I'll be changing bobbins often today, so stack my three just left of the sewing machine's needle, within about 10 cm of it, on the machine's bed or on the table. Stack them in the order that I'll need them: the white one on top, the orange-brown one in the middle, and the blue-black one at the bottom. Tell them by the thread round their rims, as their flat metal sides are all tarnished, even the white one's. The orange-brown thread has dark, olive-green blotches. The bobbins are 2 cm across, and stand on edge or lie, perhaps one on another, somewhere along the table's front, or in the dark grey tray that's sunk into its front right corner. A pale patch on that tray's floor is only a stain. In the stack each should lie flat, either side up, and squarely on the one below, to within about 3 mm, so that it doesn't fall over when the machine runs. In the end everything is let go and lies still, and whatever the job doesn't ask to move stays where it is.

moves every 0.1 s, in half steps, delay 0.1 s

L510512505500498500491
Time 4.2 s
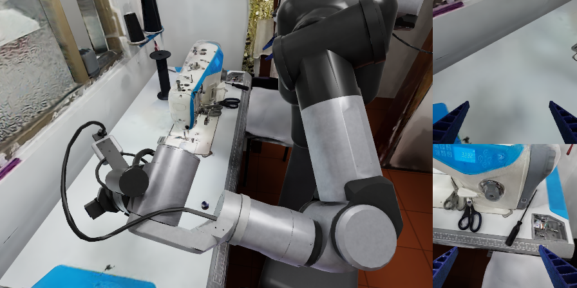C542 R553613523421561504503498600104e652554473 L443615346444559559573500569104e545584299

L519524510501496502491
L541544520503494501474
L553558524503492503479
L574572529503488503460
L586578533506486504470
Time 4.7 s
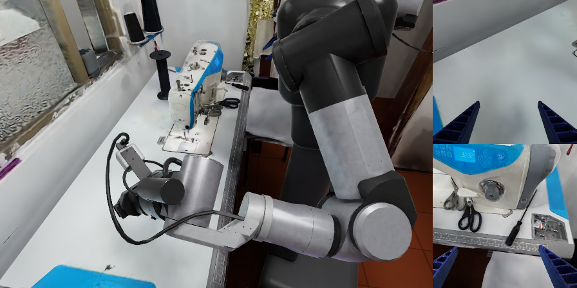C542 R553613523421561504503498600104e652554473 L451624349439556556568501573070e557588306

L597576536506484504468
L602572532506484504483
L606564530506484504491e613446556
L611562525508482504500e568384440
L590548526504486501500
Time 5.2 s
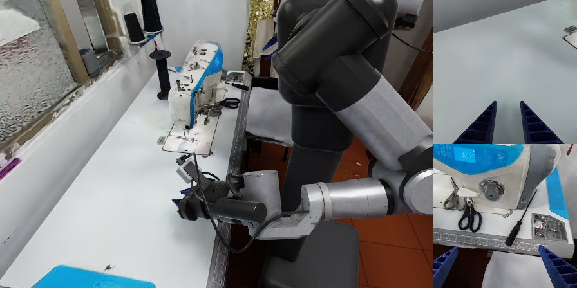C542 R553613523421561504503498600104e652554473 L473641357428549550558502582032e584585321

L582546511503490497500e428384343
L589546511503492497500e423422385
L575534509502494499500e460462448
L564530513
L525512504
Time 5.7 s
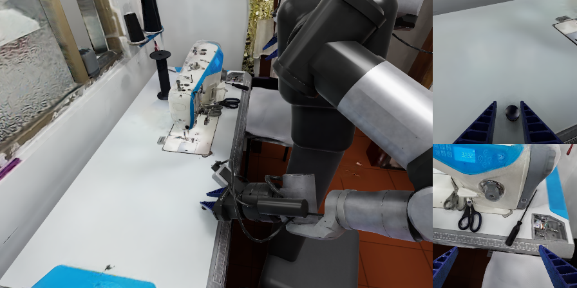C542 R553613523421561504503498600104e652554473 L490649361424547545550500586032e577566298

L511506500e508502506
Le509502507
hold
hold
hold
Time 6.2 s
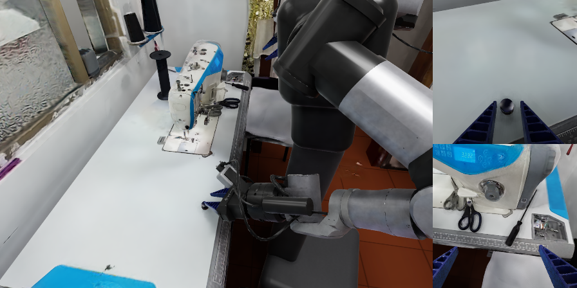C542 R553613523421561504503498600104e652554473 L492650361424547544550500586032e578567300

L494512500500498500500
L485524501
L485530505
L489532506e495532517
L493526505e501526515
L494518500
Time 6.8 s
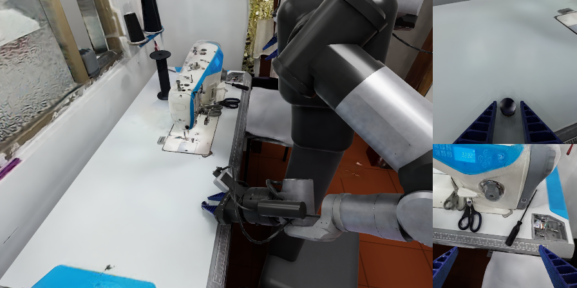C542 R553613523421561504503498600104e652554473 L490656362423547544549500587032e577571301

L496508501498500501478
L499502503501500502478
L498500501501500502487
L501502502500502500491
L499502503500500500491
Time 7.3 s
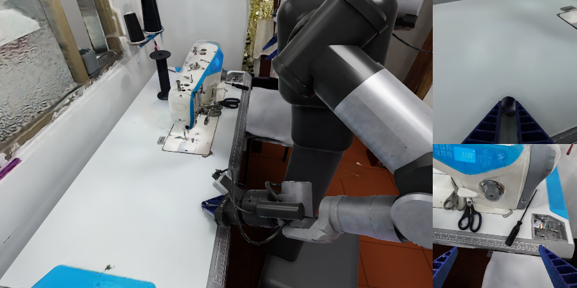C542 R553613523421561504503498600104e652554473 L489658362423546543549500587019e577573302

L499502503500500500491
hold
hold
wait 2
L499486509503502501490
L495470517503504503490
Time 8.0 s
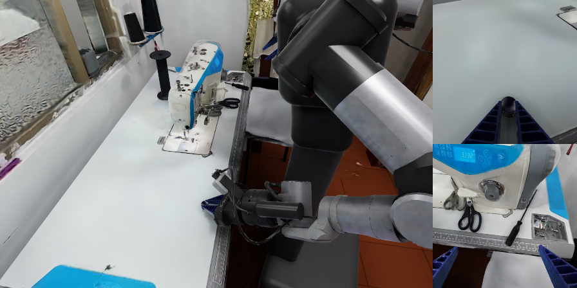C542 R553613523421561504503498600104e652554473 L489657362423546544549500587019e576574302

L486464558513512506490
L478468593520518510490
L471478627520524508490
L470488638516526503490
L472500642504528499490
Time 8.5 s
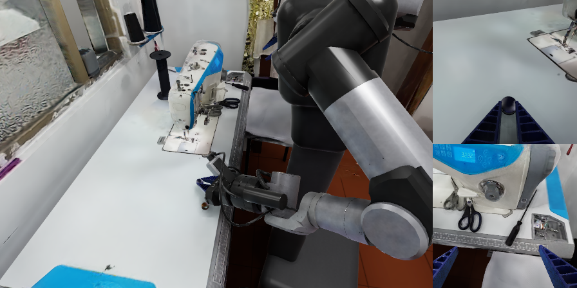C542 R553613523421561504503498600104e652554473 L485651383429537560562493578019e569580304

L475516638490528495490
L475520609482520496490
L476522581477514502490e509554616
L474518554487506500490e479534554
L475512543
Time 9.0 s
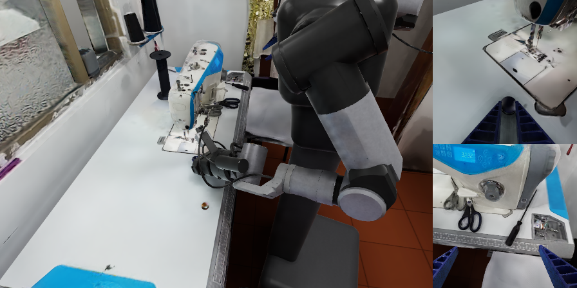C542 R553613523421561504503498600104e652554473 L480657410442547567576500565019e573598330

L485506522
L494502508
hold
hold
hold
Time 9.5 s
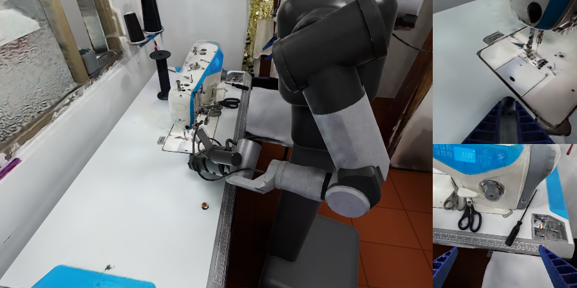C542 R553613523421561504503498600104e652554473 L477659414443547567576500565019e569601334

L497500503
L498504505
L497508503
L499508503e483500481
Le484500480
L505502502
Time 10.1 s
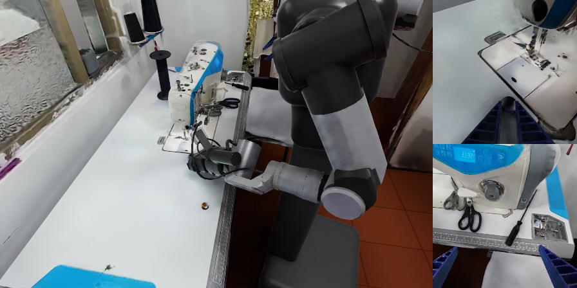C542 R553613523421561504503498600104e652554473 L476660415442547567576500565019e567602333

L504502501
hold
hold
hold
L502502499498500501514
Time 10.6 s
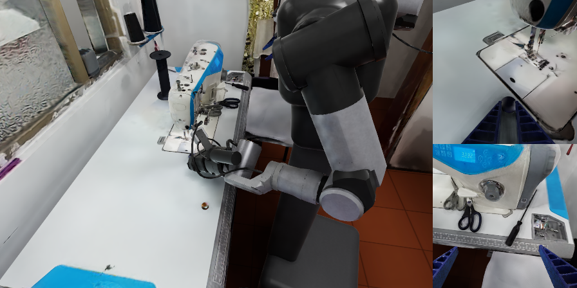C542 R553613523421561504503498600104e652554473 L477660415443547567576500565019e567602332

L502502499498500501513
L500500500500500500510
hold
hold
hold
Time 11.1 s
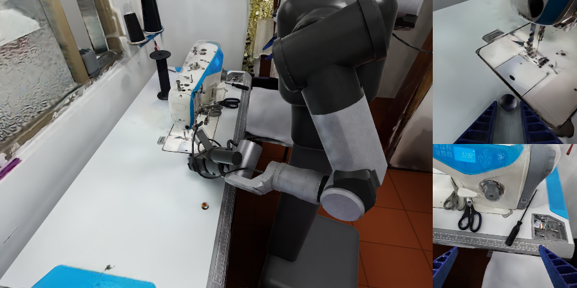C542 R553613523421561504503498600104e652554473 L477660415443547567576500565031e567601331

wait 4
L509488488
L517476477
L526470442503498501500
L527468414504498505500
L531474385502498506500e495420370
L534474374
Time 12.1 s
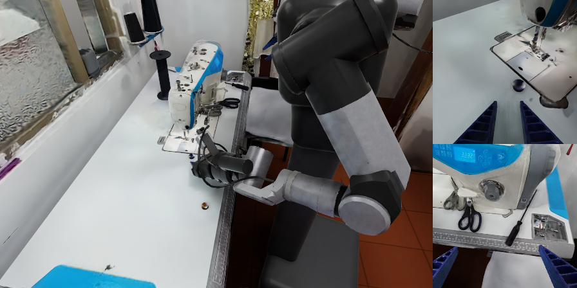C542 R553613523421561504503498600104e652554473 L481653401440544567575501566031e569592318

L538486368
L538494368
L538508379496502495500
L535516390494504494500
L525514421496504495500
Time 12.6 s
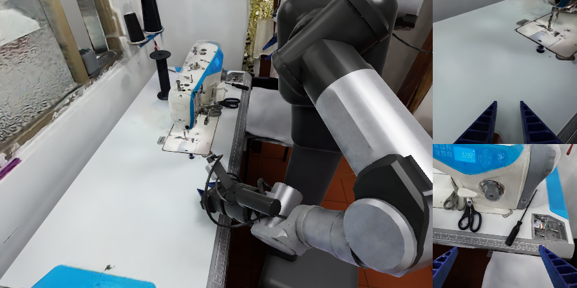C542 R553613523421561504503498600104e652554473 L489650370441544568575501566031e555566290

L518514443496502495500
L509508471
L507504489
L504502499
hold
